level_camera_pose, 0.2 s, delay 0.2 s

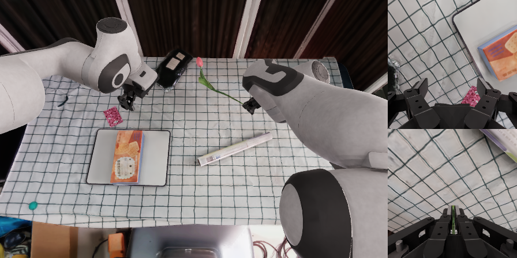R 207 764 447, -34 91 25, -58 0 -82, 4. L -197 723 442, -2 100 -2, -52 -3 -85, 75. Camera 865, 0 91 41, 100 0 0
R552691362466591525442500418004 L451681361498600498448497415075

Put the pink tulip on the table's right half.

R561703362470591530428500430000 L433680360500600500427500431075
